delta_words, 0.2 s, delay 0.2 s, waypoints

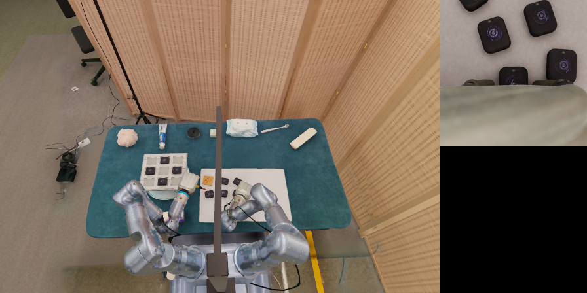R 82 1269 495, -43 88 20, 43 0 90, 52, tips -21 90 125, -35 131 145, -32 80 87, -47 77 77, -62 78 66. L -141 1158 494, 19 97 15, 33 -21 92, 12, tips -2 96 110, 17 114 139, 24 77 98, 36 78 78, 52 78 69. Camera 1287, -1 85 53, 100 1 0

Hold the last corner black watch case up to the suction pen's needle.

R up 15 tipaway 0 open 8t500500500i500500500 L left 30 down 10 near 30 tipnear 2 ccw 4 tipright 1 close 12t500499501i500499500
